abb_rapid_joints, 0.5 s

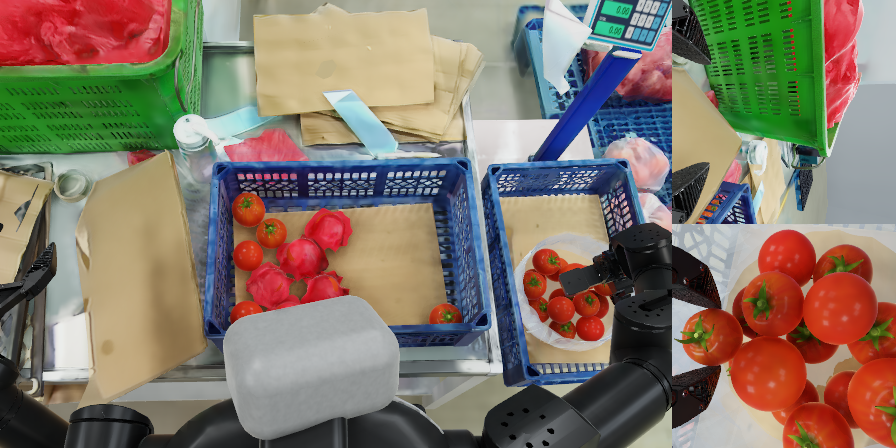R joints -58 -57 99 -35 18 -22 36, 390 -656 108, 9 -24 -97, 96 28 2, 57. L joints 0 10 60 -137 -10 57 -88, 377 455 509, 90 -34 -26, -35 -94 1, 92. Camera 12 -26 1397, 38 -1 -92, -2 -100 1
T_ROB_R: MoveAbsJ [-57.5,-56.8,99.0,-35.1,17.5,-22.0,35.9], vmax, fine, tool0;
T_ROB_R: g_MoveTo 56.8;
T_ROB_L: MoveAbsJ [0.4,10.5,59.8,-137.2,-9.8,57.3,-88.2], vmax, fine, tool0;
T_ROB_L: g_MoveTo 92.4;

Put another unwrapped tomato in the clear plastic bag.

T_ROB_R: MoveAbsJ [-56.6,-54.9,98.3,-31.6,17.8,-23.5,35.1], vmax, fine, tool0;
T_ROB_R: g_MoveTo 53.4;
